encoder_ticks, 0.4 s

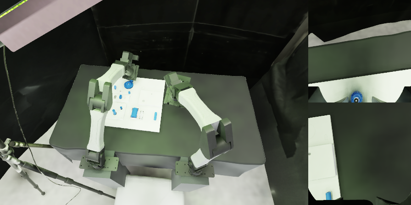R joints 25 89 74 -52 16 36, 307 -129 126, 46 -9 -88, -23 -97 -2, 60. L joints -10 135 112 -34 2 0, 543 145 31, 54 -13 -83, -20 -98 2, 42. Camera -170 -43 932, 52 3 -86, 6 -100 1
2338,3061,2887,1457,2234,2454,60,1929,3579,3327,1659,2065,2050,42

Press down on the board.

2438,3049,2858,1389,2301,2676,60,1940,3468,3312,1538,2068,2055,42
